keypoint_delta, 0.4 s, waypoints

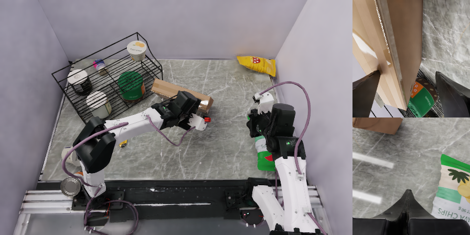R 295 745 424, -22 57 79, 96 -1 28, 0. L 44 809 542, 37 70 62, -32 72 -62, 86. Camera 963, 2 86 51, 100 -2 0

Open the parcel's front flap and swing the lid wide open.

R500500500500501499500501499 L489512484536476528513462504
